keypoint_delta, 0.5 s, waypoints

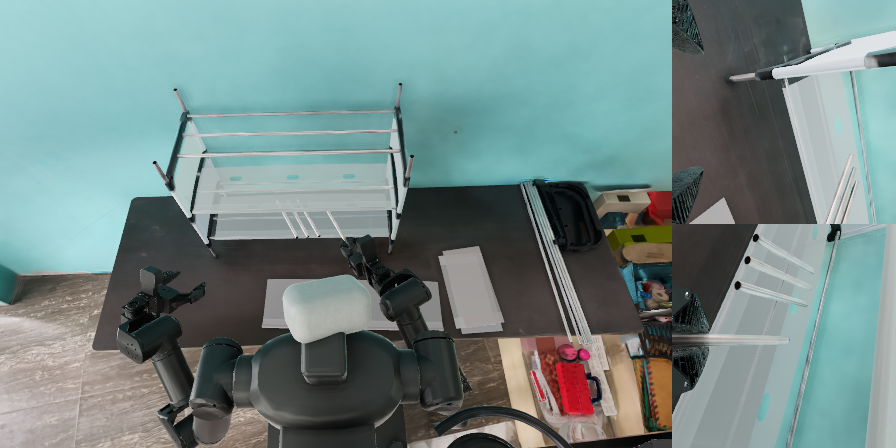R 7 1199 618, -41 47 78, 88 0 47, 11. L -483 1185 487, 32 59 74, 92 -2 -38, 92. Camera 1360, -2 87 50, 100 2 0

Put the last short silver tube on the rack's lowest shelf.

R428506573510510499491510490
